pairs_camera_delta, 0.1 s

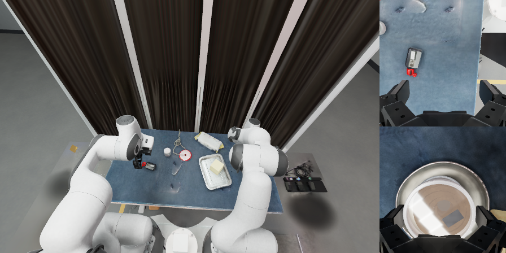R 396 175 1301, -1 63 77, 75 51 -41, 85. L -259 182 930, -1 64 77, -5 77 -64, 85. Camera 1161, 1 -63 -78

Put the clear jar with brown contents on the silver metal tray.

R: position x=+1 y=-2 z=+3 rotation rx=+0.1 ry=-0.6 rz=-0.1 grip=-40
